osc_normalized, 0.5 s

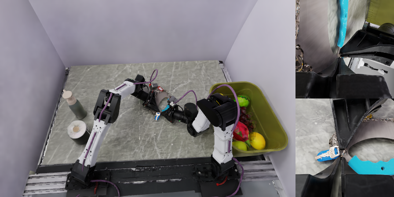R 336 -80 26, 55 80 -25, 82 -57 -1, 3. L 365 -53 26, -35 -84 -40, -13 -38 91, 2. Camera -141 19 881, 57 -2 -82, -6 -100 -2

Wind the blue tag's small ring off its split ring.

[-0.007, 0.003, -0.017, 0.000, 0.000, 0.001, 1.00, -0.006, 0.024, -0.009, -0.013, -0.044, 0.259, 1.00]
